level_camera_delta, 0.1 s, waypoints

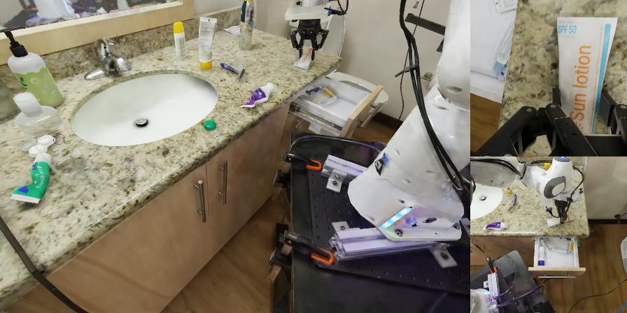R 296 350 889, 17 98 -10, -86 20 47, 39. Camera 368, 4 72 70, 100 -5 0

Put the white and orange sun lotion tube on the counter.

R498492500500502499545
